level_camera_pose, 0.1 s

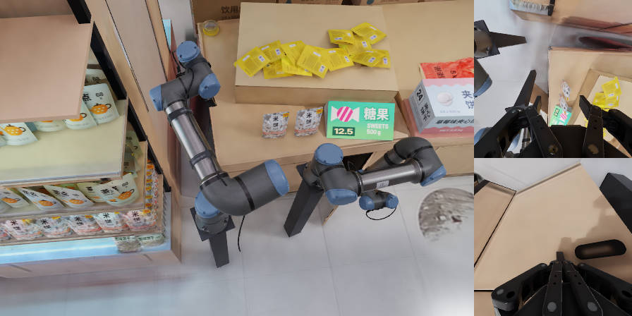R 718 1981 815, -33 76 56, -86 1 -52, 0. L -100 1153 873, 20 97 13, -20 -9 98, 70. Camera 2463, 0 89 46, 100 0 0
R679995454467576556414501448000 L475788468520597513480491598070

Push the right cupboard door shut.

R676996457467574558413500450000
